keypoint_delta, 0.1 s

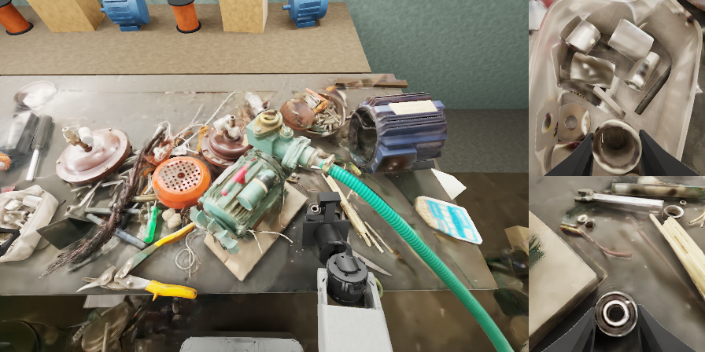R 127 541 203, -4 57 82, 100 0 5, 32. L -623 509 132, -14 80 58, 97 -1 24, 35. Camera 556, -1 87 50, 100 1 0

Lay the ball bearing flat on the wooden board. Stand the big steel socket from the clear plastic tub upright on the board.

R499498499533501502468500499 L500500500466500491534500509
